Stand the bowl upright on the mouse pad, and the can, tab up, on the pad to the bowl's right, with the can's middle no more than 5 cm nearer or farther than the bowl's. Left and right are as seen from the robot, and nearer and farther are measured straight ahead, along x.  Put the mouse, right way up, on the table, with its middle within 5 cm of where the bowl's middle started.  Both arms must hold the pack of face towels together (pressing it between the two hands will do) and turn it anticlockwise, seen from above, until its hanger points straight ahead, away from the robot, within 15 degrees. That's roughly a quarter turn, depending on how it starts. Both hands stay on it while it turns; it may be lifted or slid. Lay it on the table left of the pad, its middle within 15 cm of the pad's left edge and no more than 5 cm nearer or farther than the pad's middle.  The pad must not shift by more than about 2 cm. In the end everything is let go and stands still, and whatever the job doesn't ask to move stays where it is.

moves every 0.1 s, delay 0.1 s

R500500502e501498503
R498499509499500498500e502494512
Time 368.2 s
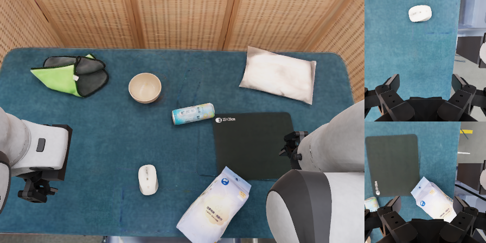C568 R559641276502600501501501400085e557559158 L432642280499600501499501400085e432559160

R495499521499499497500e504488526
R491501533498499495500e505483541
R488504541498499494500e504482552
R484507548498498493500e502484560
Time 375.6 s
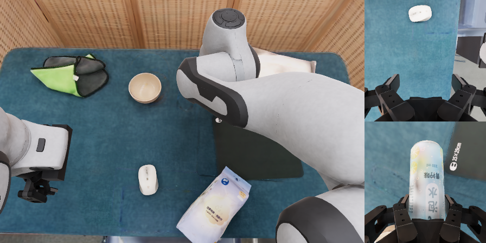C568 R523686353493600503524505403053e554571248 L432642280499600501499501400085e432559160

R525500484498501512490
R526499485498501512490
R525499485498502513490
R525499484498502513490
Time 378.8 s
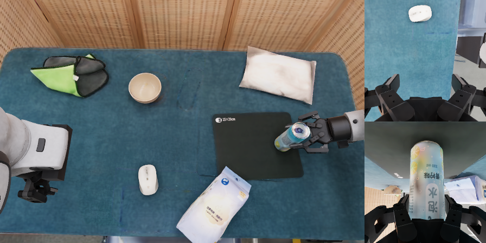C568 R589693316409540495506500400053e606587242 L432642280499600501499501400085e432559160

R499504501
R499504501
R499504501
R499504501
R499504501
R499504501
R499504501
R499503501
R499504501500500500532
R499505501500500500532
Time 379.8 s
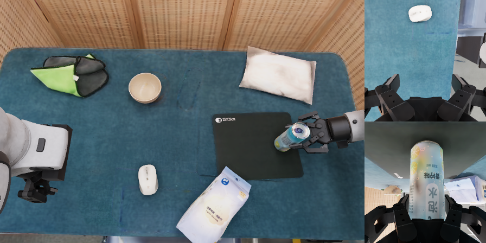C568 R589694316409540495506500400053e606587242 L432642280499600501499501400085e432559160

R499505501500500500532
R500502501500500500524
R509490501500500500515
R517481501500500500507
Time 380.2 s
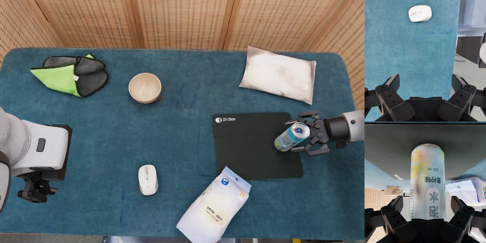C568 R589695317409541495506500400081e606587242 L432642280499600501499501400085e432559160

R518470500
R513465500
R504456500
R500448500
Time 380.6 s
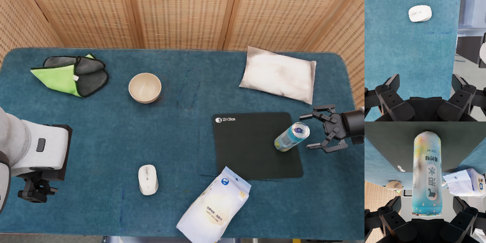C568 R595682317409541495506500400085e605583239 L432642280499600501499501400085e432559160

R499444500
R499446499
R499455499
R499461500
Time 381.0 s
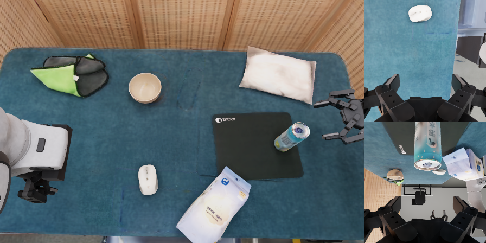C568 R595659317409541495506500400085e600575234 L432642280499600501499501400085e432559160

R499479500
R499494500
R499503500
R500502500
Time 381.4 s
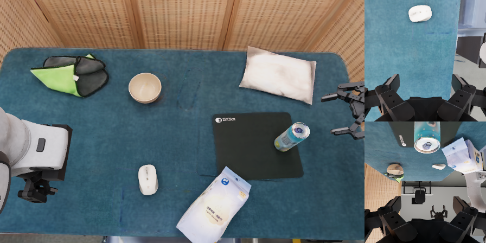C568 R595652317409541494506500400085e598572232 L432642280499600501499501400085e432559160

hold
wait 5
R498502502500499499500e499501502
R492508506501495497500e497503507
R483516512503490493500e493505514
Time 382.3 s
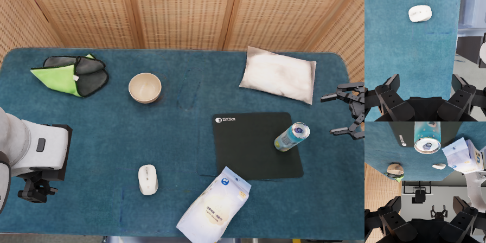C568 R595652317409541494507501400085e598572233 L432642280499600501499501400085e432559160

R474524519505485490500e489508522
R468529523507481487500e484510526
R463532526509477485500e479512530
R457535530511474484500e473514533
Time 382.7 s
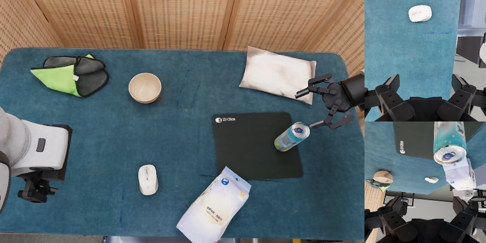C568 R583662325420556478531507405085e592575241 L432642280499600501499501400085e432559160

R450536534512471484500e467516535
R444536537514468484500e461519535
R438534539516465484500e455520532
R431530539518463484500e449519528
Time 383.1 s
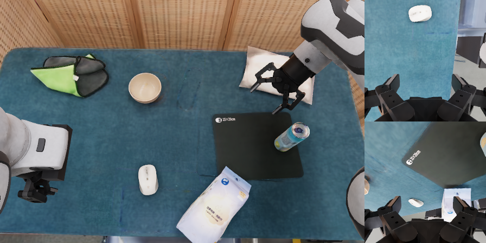C568 R559676339450578461572512431085e577581254 L432642280499600501499501400085e432559160

R423526538519462486500e445520523
R416522536519461487500e442521517
R411518531519461489500e441522512
R406513526518462490500e442521506
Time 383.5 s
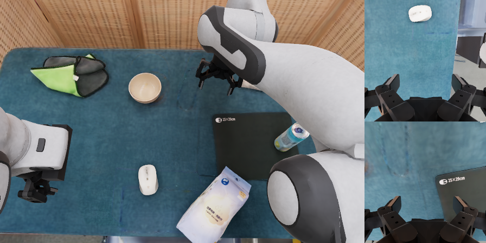C568 R524686354489594469599507486085e554588262 L432642280499600501499501400085e432559160

R405508518518464491500e445520500
R408505512516466492500e449519495
R413503504515469494500e454516492
R424500500513474495500e461515491
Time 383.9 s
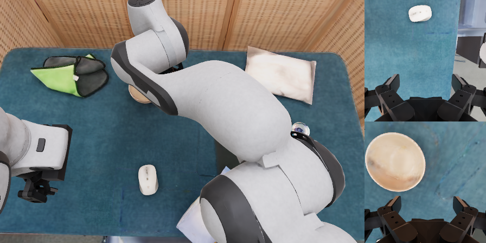C568 R483689360511599494592492539085e532595262 L432642280499600501499501400085e432559160

R438499497511479497500e470511491
R456499497507485498500e479510493
R475500499504491498500e488508497
R493500502502497499500e495505500
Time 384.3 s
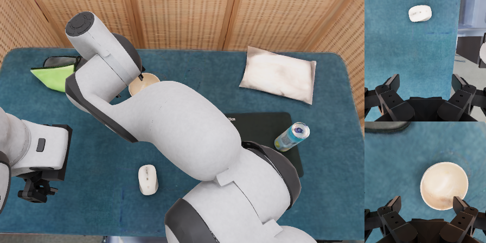C568 R458689359514598511577482561085e520599258 L432642280499600501499501400085e432559160

R501500502
R502500502
hold
hold
